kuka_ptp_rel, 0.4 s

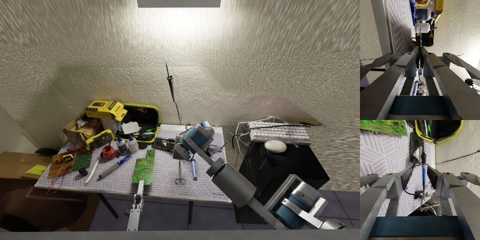R joints 141 -107 -132 -59 -2 75 -35, 586 23 158, 66 7 -75, 75 -17 64, 38. L joints -63 -103 125 -68 -36 -55 -40, 440 196 50, 100 3 -7, 7 0 100, 2. Torso joints 166. Base. Camera 48 3 844, 73 0 -69, 0 -100 -1

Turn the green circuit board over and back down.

R: GRIP(37.5)
L: PTP_REL {A1 5.64, A2 5.86, A3 0.60, A4 -13.13, A5 3.77, A6 6.88, A7 23.13}
L: GRIP(0.0)
